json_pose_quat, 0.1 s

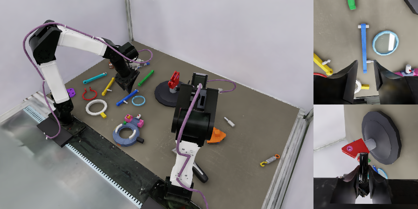R 407 -66 120, 68 49 -55, -50 -24 -83, 18. L 298 189 66, 34 -6 -94, -5 -100 5, 36. Camera -230 -399 776, 54 42 -73, 60 -80 -1
{"right": {"position": [0.407, -0.066, 0.120], "rotation": [0.431, -0.764, 0.439, -0.196], "gripper": 0.018}, "left": {"position": [0.298, 0.189, 0.066], "rotation": [0.027, 0.985, -0.021, 0.171], "gripper": 0.036}}

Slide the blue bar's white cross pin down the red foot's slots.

{"right": {"gripper": 0.000}, "left": {"position": [0.291, 0.192, 0.062], "rotation": [0.010, 0.987, -0.027, 0.158], "gripper": 0.035}}
